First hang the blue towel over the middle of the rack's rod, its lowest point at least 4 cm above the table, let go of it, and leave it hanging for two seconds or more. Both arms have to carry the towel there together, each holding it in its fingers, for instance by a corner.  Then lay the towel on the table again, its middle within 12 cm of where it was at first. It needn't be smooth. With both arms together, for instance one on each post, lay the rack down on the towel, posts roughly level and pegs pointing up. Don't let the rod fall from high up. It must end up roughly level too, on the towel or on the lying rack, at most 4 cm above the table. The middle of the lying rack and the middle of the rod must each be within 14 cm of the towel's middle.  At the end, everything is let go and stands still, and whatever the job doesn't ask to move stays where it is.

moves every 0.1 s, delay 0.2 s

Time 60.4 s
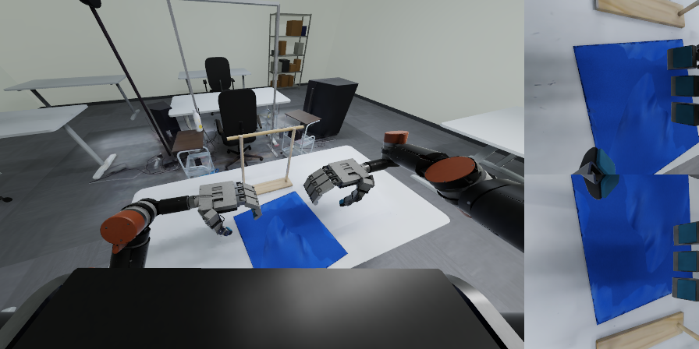C544 R575629344495600499595504469082e623567316 L478629318505600502570495572084e398637264 E500543

B518489516
B518489516
B519490517
B519490517
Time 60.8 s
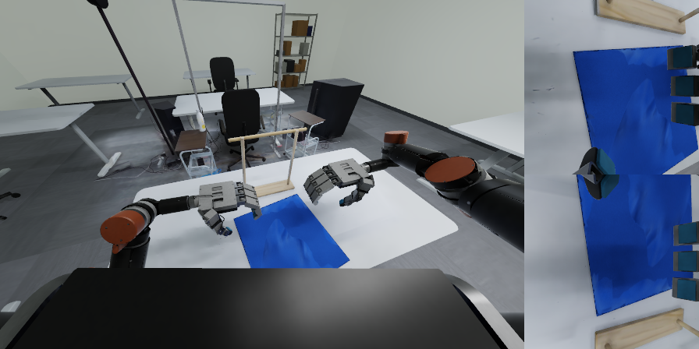C545 R574630343495600499595504470082e622567316 L478630316505600502569495572084e398637263 E500543

B519490516
B519490516
B519490516
B519490516
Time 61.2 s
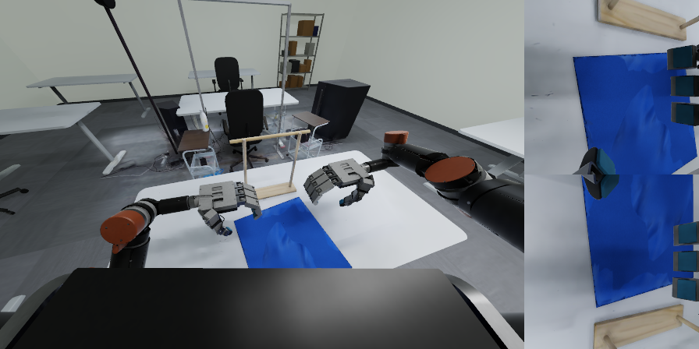C545 R575628342495600499595504469082e622565314 L478628317505600502570495571084e397635264 E500543

B519490516
B519490516
B519490516
B519490516
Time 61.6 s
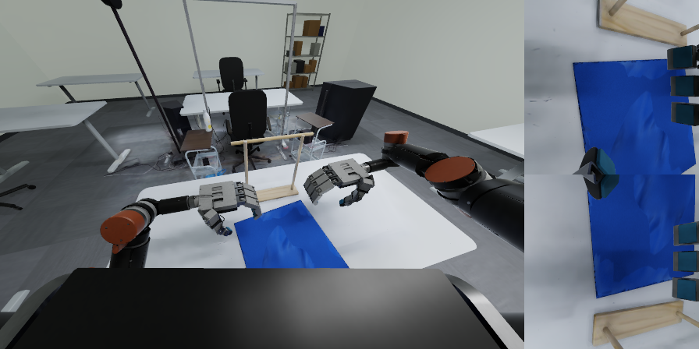C543 R569626346495600499595504469082e617563318 L473626320505600502570495571084e392633267 E500543

B519490516
B519490516
B519490516
B519490516
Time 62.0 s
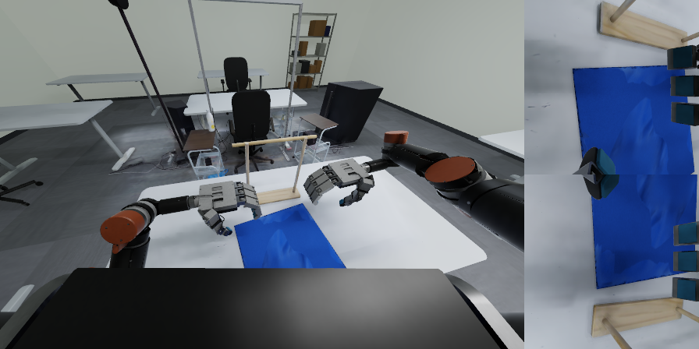C545 R575628342495600499595504469082e623565314 L479627316505600502570495571084e398635263 E500543

B519490516
B519491516
B519491516
B519490516
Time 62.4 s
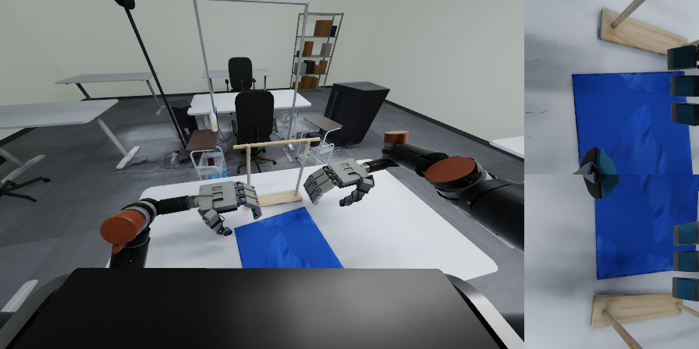C545 R576629337495600499594504466082e623566308 L478628314505600501572495569084e397636263 E500543

B519490516
B519490517
B520490516
B520490516
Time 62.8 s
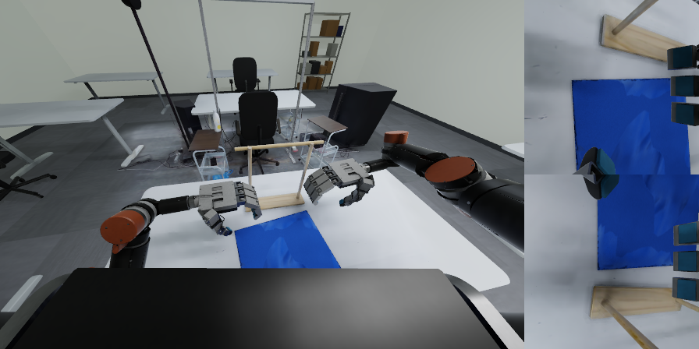C545 R574630344495600499595504469082e621567316 L477630318505600502570495571084e397638265 E500543

B520490516
B515492512
B510495509
B506497505
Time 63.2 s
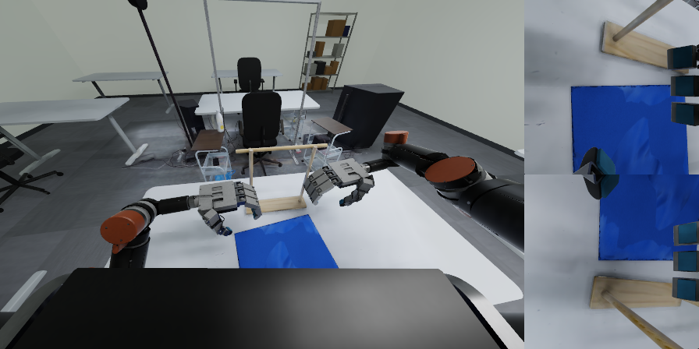C544 R574629343495600499595504470082e622566315 L478628316505600502569495572084e398636262 E500543

hold
hold
hold
hold
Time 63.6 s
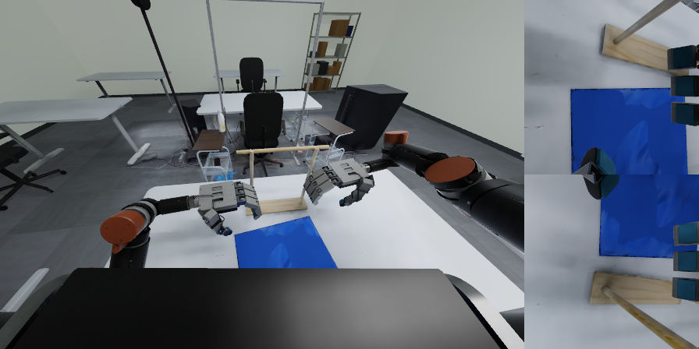C544 R574629343495600499595504468082e622566315 L477629317505600502570495571084e397637264 E500543

R499505496 L500505497
R498509493 L500509493
R498510491 L500511491
R498510491 L500511492
R499510491 L499511492
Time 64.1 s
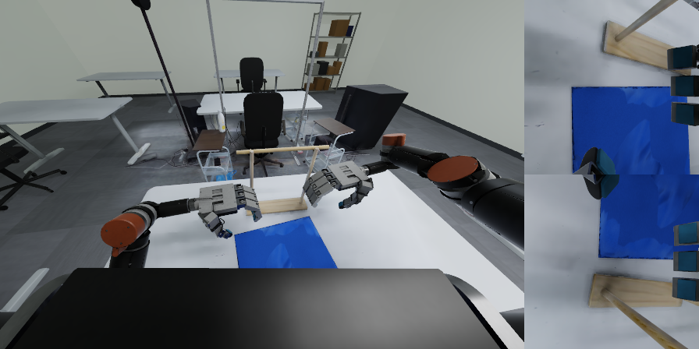C544 R574632341495600500595505468083e623565314 L477631315505600502570495571084e396638262 E500543

R499509492 L499510492
R498509492499500500495 L500510492499500500494e504503486
R498510491499500500495 L500511492499500500494e504503485
R498511491 L500510491
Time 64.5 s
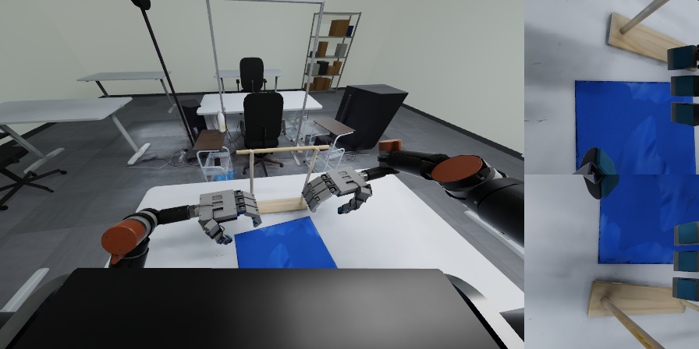C544 R573636337495600499595504469082e625565314 L477636312505600502570495571082e395639257 E500543

R498511491 L500510491
R498510491 L500511492
R499510491 L500511492
R499510491 L500511491
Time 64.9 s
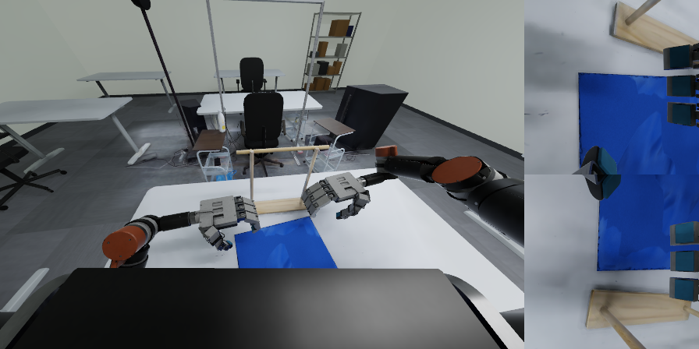C544 R572640334495600499595504468077e626566314 L477640309505600501570495571076e396641251 E500543

R498509492 L499509493
R499509493500500500493 L499509493500500500494
R499510492500500500493 L500511492500500500494e504501486
R499511491 L501512491e505501485
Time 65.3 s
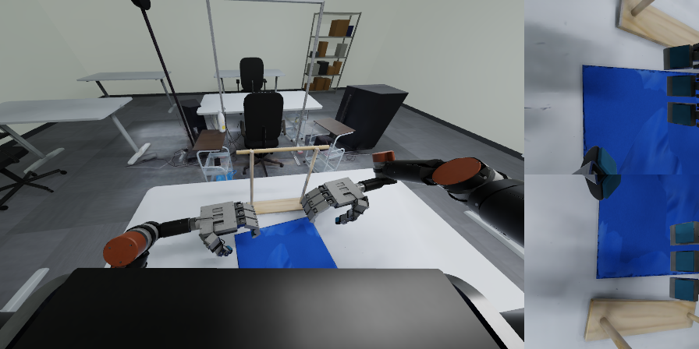C544 R571645330495600499595504469076e627566314 L477645306505600501570495571076e395641246 E500543

R499511491 L501511492
R499511491 L500511492
R499511492 L500511491
R499511492 L500511491
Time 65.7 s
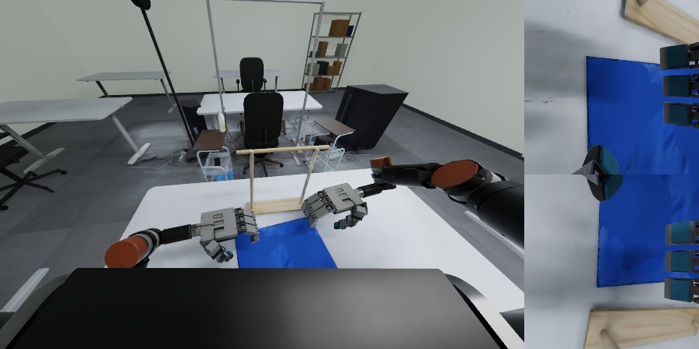C544 R570649327495600499595504469068e627568314 L477649302505600501570495571069e395642241 E500543

R499509493 L500509493
R500510493499500500487 L500510493500500500487
R501511492499500500487 L501511493500500500487
R501512492 L501512492e504499488
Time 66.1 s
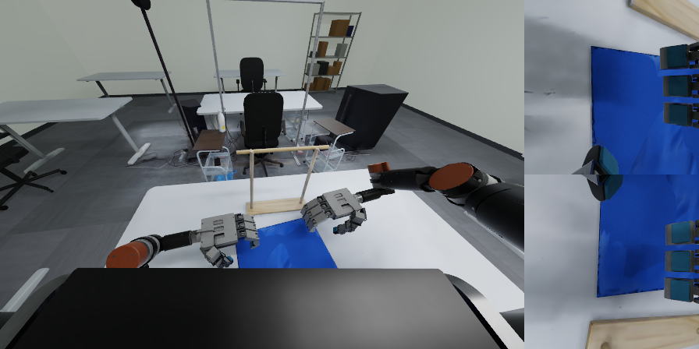C544 R570654323495600499595504468064e627571313 L477654299505600501570495571064e394642236 E500543

R500512492 L501512492e505499488
R500511492 L501511492
R501510493 L501510493
R501510494 L501510493
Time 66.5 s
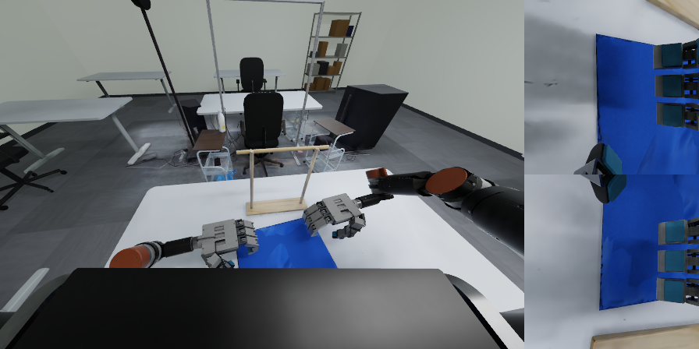C544 R570659320495600498595504468053e627574313 L478659296505600502570495571055e395642231 E500543

R500509494 L500509494
R500507495 L500507495
R501506496500500500488 L501506496500500500487
R501506496500500500488 L501506496500500500487
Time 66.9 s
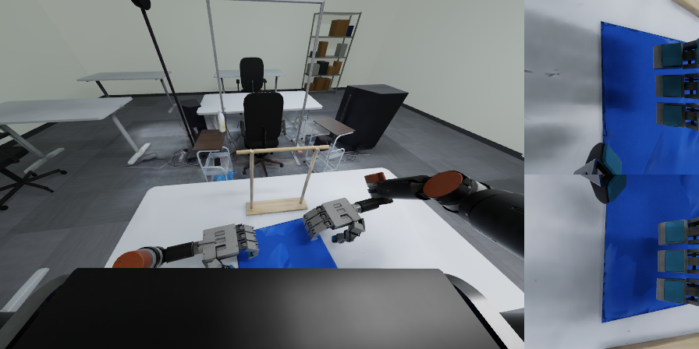C544 R570663318495600498595504468053e627577313 L478663294505600501570495571055e394642228 E500543

R501506496 L500506496
R501505497 L500505496
R500505497 L501505497e506499495
R500505497 L501505497e506498496
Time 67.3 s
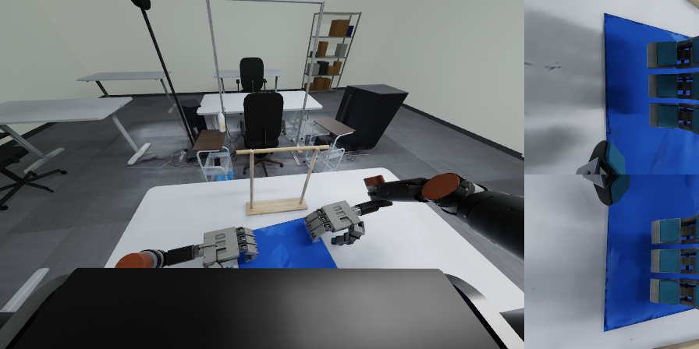C544 R571665316495600498595504468040e627578312 L478665292505600502570495571041e394642227 E500543

R501504498 L501503498
R501503498 L500503498
R500503498 L500503498
R500503498 L500503498
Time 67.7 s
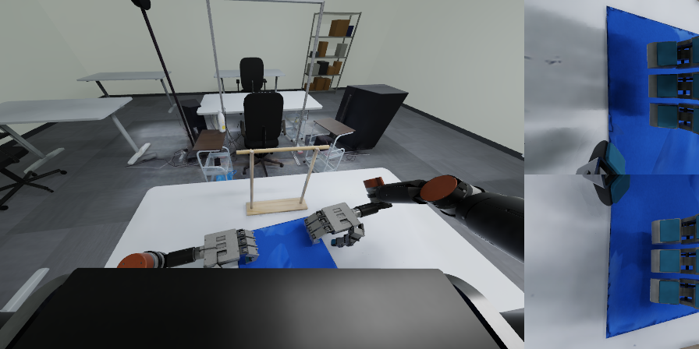C544 R571667315495600498595504468040e627580312 L478667291505600501570495571041e395641225 E500543

R501503498 L500503498
R501503499 L500502498
R500502499 L500502498
R500502498 L501502499
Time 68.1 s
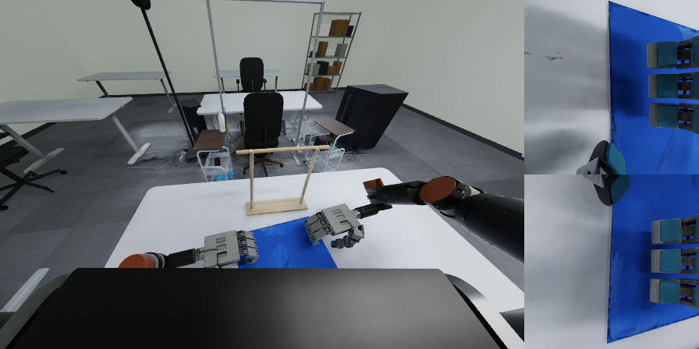C544 R571668314495600498595504468040e627581312 L478668290505600501570495571041e395641224 E500543

R500502499 L501502499e506499498
R500502499 L500502499e506498497
R500502499 L500502499
R500502499 L500502498
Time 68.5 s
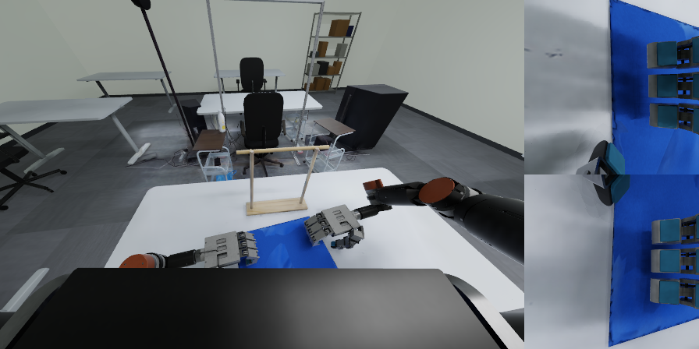C544 R571669314495600498595504468040e627582312 L479669290505600502570495571041e396641223 E500543

R500501498 L500501498
R501501498 L500502499
R501502499 L500502499
R500502499 L500502499
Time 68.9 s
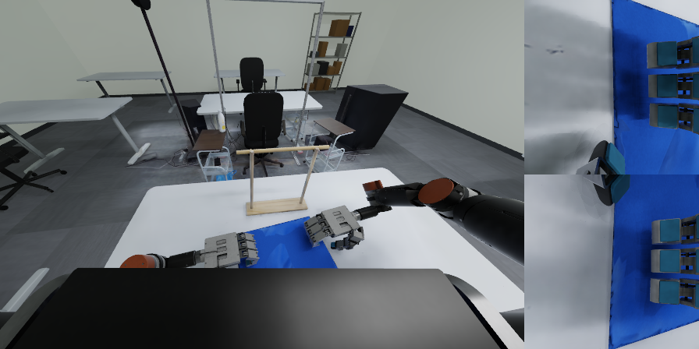C544 R571670313495600498595504468040e627582311 L479670289505600501570495571041e396641223 E500543

L501501499
hold
hold
hold
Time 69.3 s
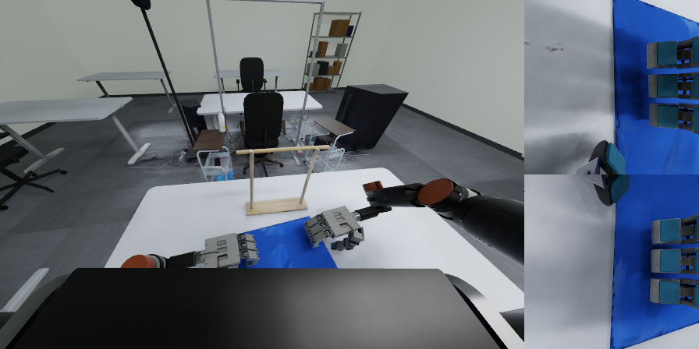C544 R571670313495600498595504468040e627583311 L479671289505600501570495571041e396641222 E500543

hold
R500503500500500500493 L500502500500500500493
R500505500500500500493 L500505500500500500493
R500505500 L500505500
R500504500 L500504500
R500504500 L500504500
R500504500 L500504500
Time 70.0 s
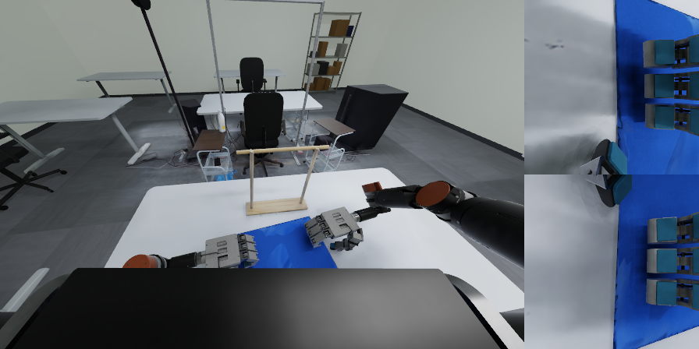C544 R571672313495600498595504468032e626585311 L479672289505600501570495571033e396641222 E500543

R500504500 L500503500
R500503500 L500502500
R500502500500500500495 L500502500500500500494
R500502500500500500495 L500503500500500500495
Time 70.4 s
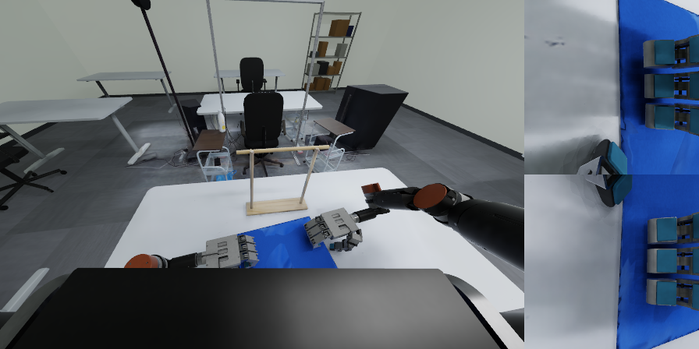C544 R571674313495600498595504468032e626587310 L479674289505600501570495571033e396641222 E500543

R500502500 L500503500
hold
R500501500500500500495 L499501501500500500495
R500502500500500500495 L499502501500500500495
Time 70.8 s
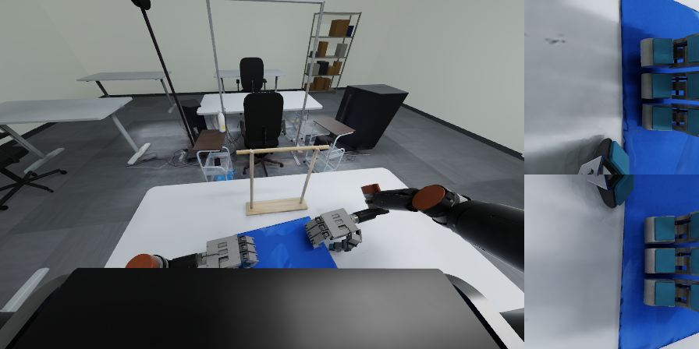C544 R571675313495600498595504468026e625588310 L479675289505600501570495571027e395641222 E500543

R500502500 L500502500
hold
R500501500
L500501500
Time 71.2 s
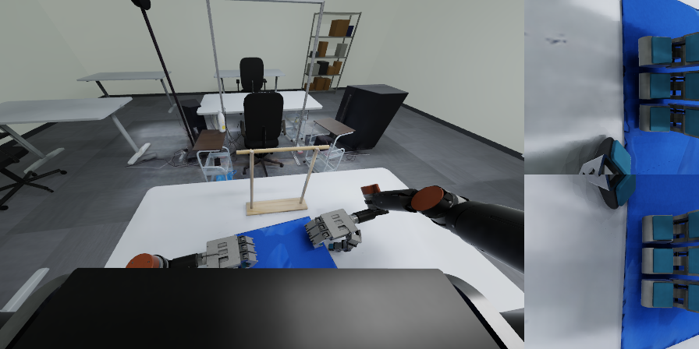C544 R571676313495600498595504468020e625589310 L479676289505600501570495571020e395641223 E500543

R499501500500500500495 L501502500500500500495
R499502499500500500495 L501502501500500500495
L501502501
R499501500
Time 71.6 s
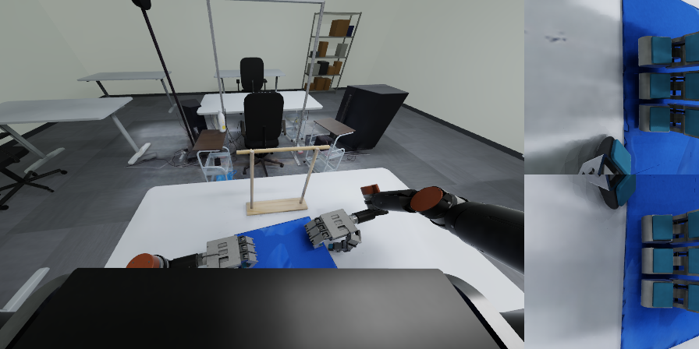C544 R571676313495600498595504469017e625589310 L479676289506600501570495571017e395641223 E500543

L501501501
R499500501501500501493 L500501501500500501493
R499501501501500501493 L500501501500500501494
R500500501 L500501500
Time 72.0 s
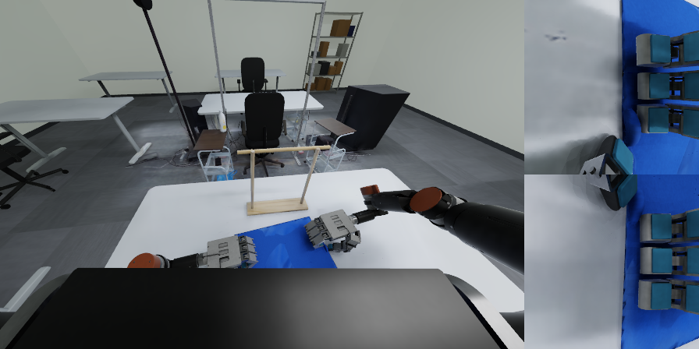C544 R571676313495600498595504469014e625590310 L479676289506600501570496571014e396641223 E500543

R500500500 B500500500
R500500500 L500500500
hold
hold
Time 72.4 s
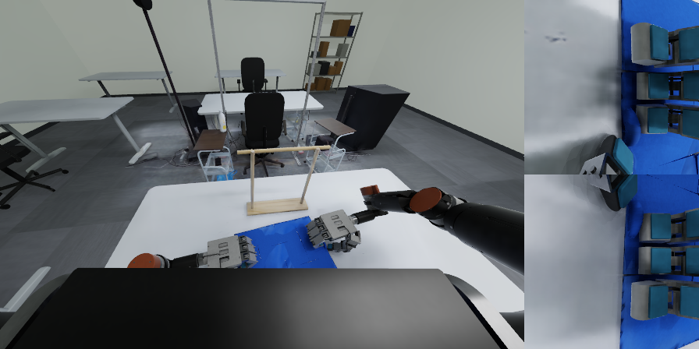C544 R571676313494600499595505469009e625590310 L479676289505600501570496571011e396641223 E500543

hold
hold
R501494498498500499500 L500495498498500499500
R502489496496500499500 L501489496497500499500
R503487496496501499500 L502488496497500499500
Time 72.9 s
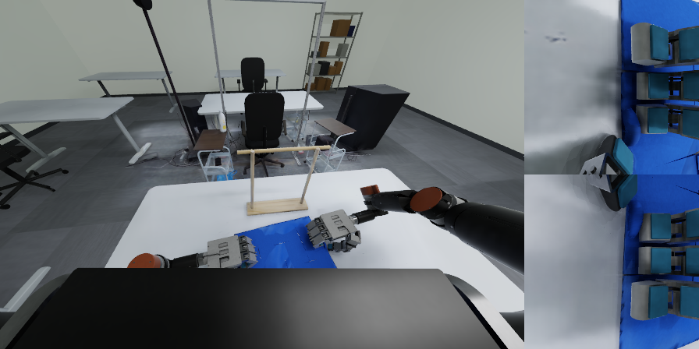C544 R571676312494600498595505469009e625589310 L479676289505600500570496571011e396641223 E500543

R502491496497501499500 L501491497497501499500
R502490497497500498500 L500491497497501499500
R502487497496500498500 L500488498496500499500
R502486498496500499500 L501487498496500499500
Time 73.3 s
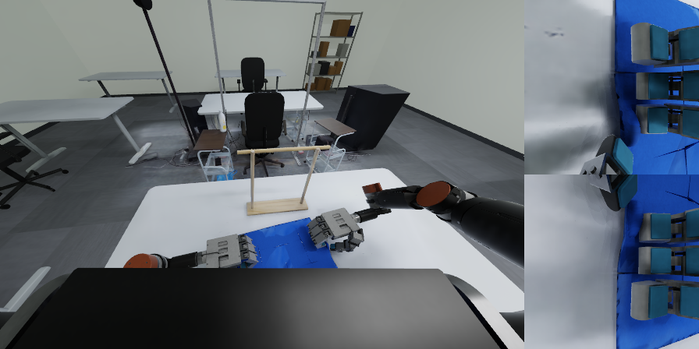C544 R571672311496600493595502468009e627585311 L480672287507600495571499571010e396641223 E500543

R501490498497500499500 L501490499
R501490499497500499500 L500489500497500499500
R501487499495501499500 L499487500495500499500
R501486499495501499500 L499486500496500499500
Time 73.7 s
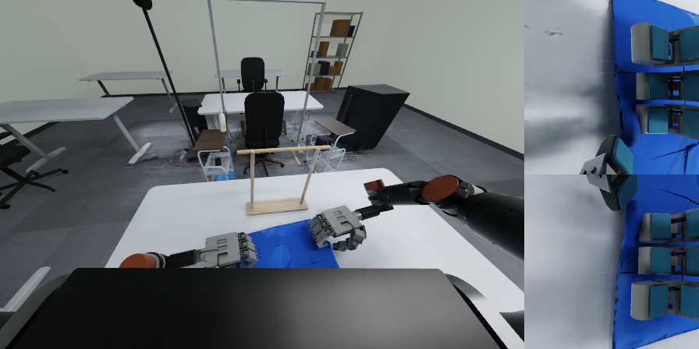C544 R572666309498599487595498468009e628579312 L480666286508599490571502570010e397641223 E500543

R501490500 L500490500497500499500
R501490500498500499500 L500491501497500499500
R502488499496500499500 L499488501497501499500
R502486499496501499500 L499486502497501499500
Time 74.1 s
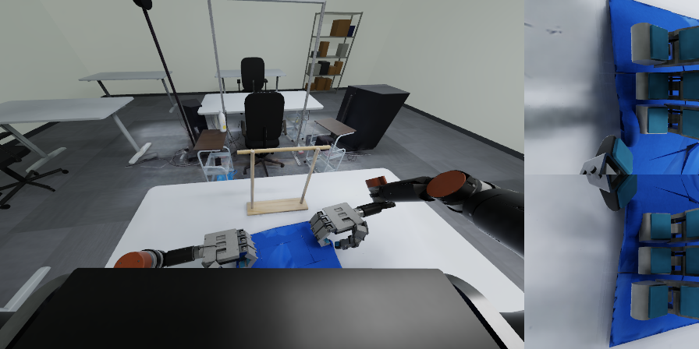C544 R572661309499598481594494467009e629575312 L480662285510598483571505570010e398641225 E500543

R501490499 L499489502
R501490499499501499500 L499490503499501500500
R501488498499502500500 L499488504
R502486498 L499486505501502500500
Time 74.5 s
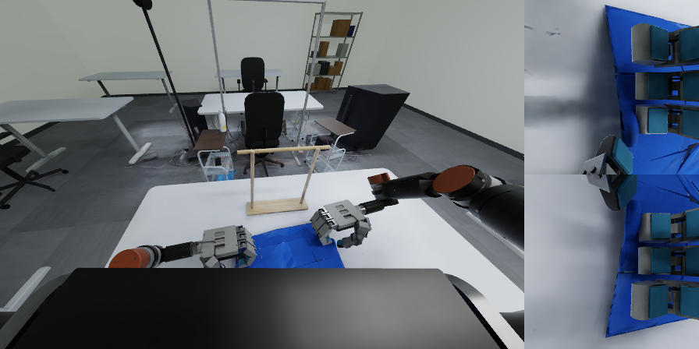C544 R573656308500597477594492467009e630571312 L480657286511597479572507569010e399641228 E500543

R502489498500502500500 L499489504
R501490498501502500500 L499490505501502500500
R501488497501502500500 L498489506501503500500
R501487497501503500500 L498487507501503500500
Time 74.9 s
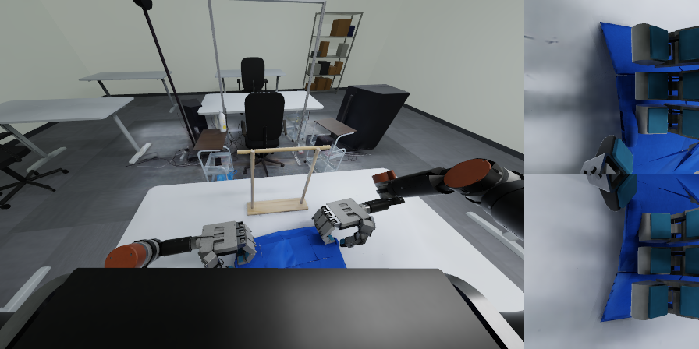C544 R573651307499597476593492464009e633565312 L479652287510597479574507567010e400641232 E500543

R501490498 L499490506
R501491498501502500500 L499491507502502500500
R501490498502503500500 L498489507502503500500
R501488497502504500500 L498488508502503501500
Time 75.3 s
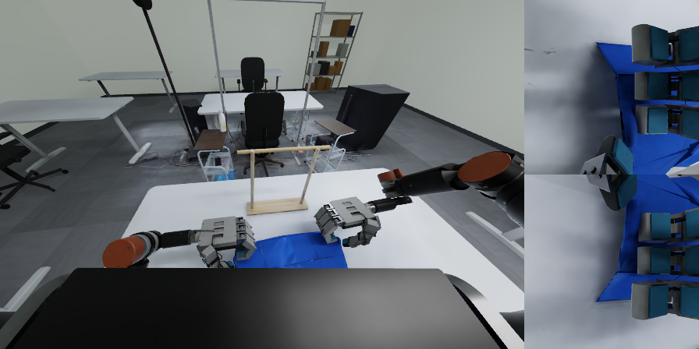C544 R573647306499597477592492461009e636560311 L479648289509597479576507565010e400641238 E500543

R501491498501503500500 L498491507502502501500
R501496499 L499496503
hold
hold
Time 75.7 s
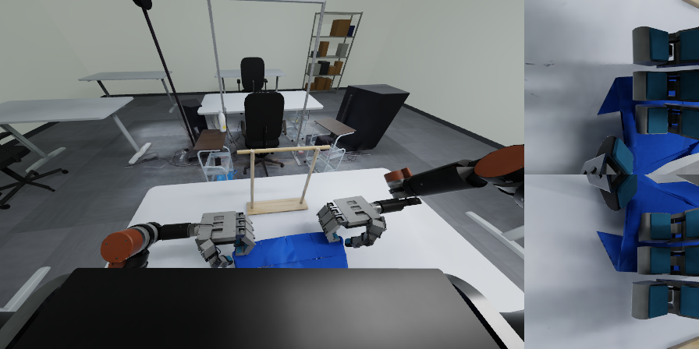C544 R574643305498598480590493457009e639554309 L478643292508598482579505562010e400641244 E500543

hold
hold
hold
hold
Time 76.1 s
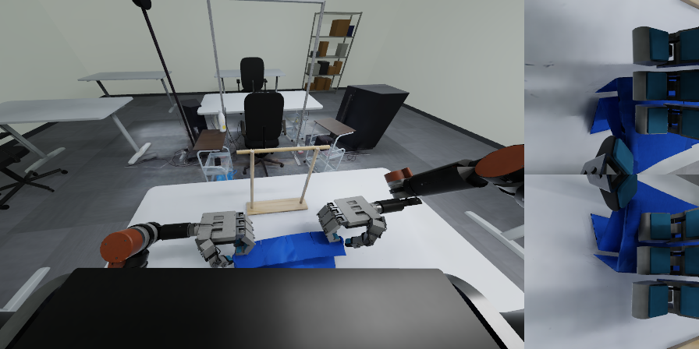C544 R574643305498598480590493457008e639554309 L478643292508598482579505562010e400641244 E500543

hold
hold
R499495503501500500500 L500495504
R498490506 L499490507501500500500
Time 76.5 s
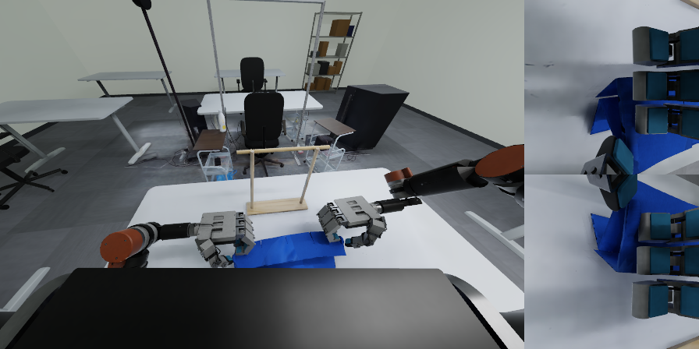C544 R574643305498598480590493457008e639554309 L478643292508598482579505562010e400641245 E500543

R498488507502500500500 L498488509
R499488508 L498489509502501500500
R499488508 L499489509
R498489507501501501500 L499488509502500500500
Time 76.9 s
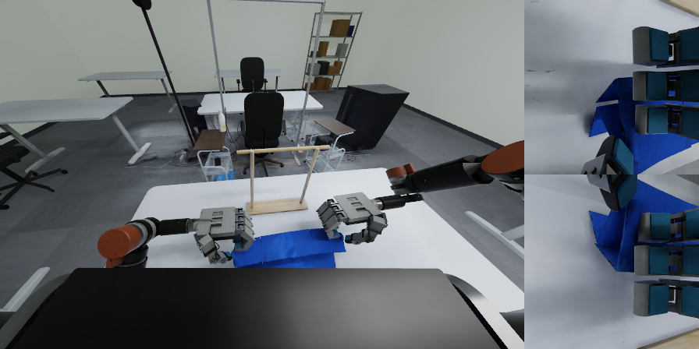C544 R573639307498598482590494457008e639551309 L477639295507598483579505561010e400640248 E500543

R499493504 L499493506
R499493504501500500500 L499493505
R498490505 L499489507501501500500
R498488506502500500500 L499488508
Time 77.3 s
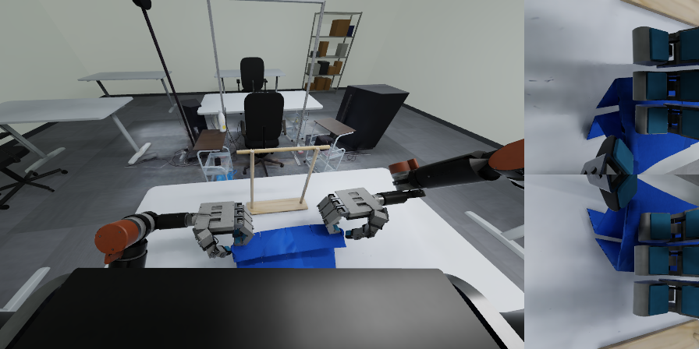C544 R573635310497599483590495456008e640548308 L477635298507599485579503561010e401639253 E500543

R499488507 L498488508502500500500
R499488507502501501500 L498488508
R498488506 L499488508502500500500e495496515
R498488506 L499488508e495496516
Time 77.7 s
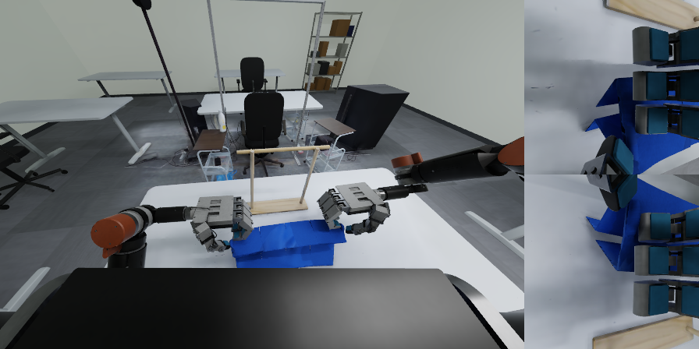C544 R572630312497599485589496455008e639544307 L476631301507599487579502561010e401638258 E500543

R498490506501500500500 L498490507
R498489505 L498489506502501500500
R498487504502500500500 L498488506
R497487504 L497487506
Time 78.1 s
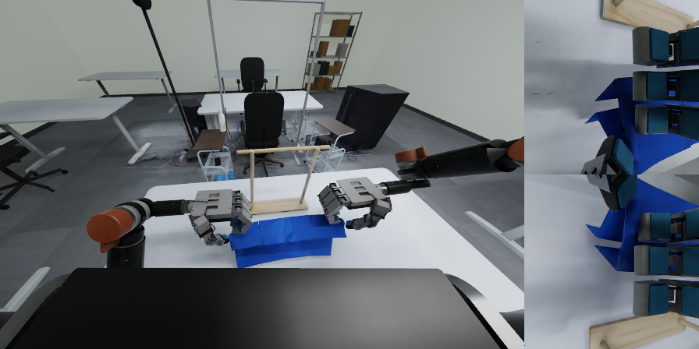C544 R572626315496599487589497455008e640540306 L475626304507599488580501560010e400636263 E500543

R497487505 L497487506502500501500
R497487505501500500500 L498487506
R498487504502501500500 L498487506
R498487504 L498487506502500500500
